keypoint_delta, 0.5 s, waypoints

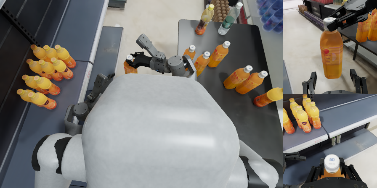R -56 644 449, -78 42 46, 51 0 86, 32. L -115 720 376, 57 24 78, 81 0 -59, 72. Camera 894, 0 93 37, 100 0 0

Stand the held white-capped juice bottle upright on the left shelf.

R500500500516500528484500473 L552508567499501501499500501
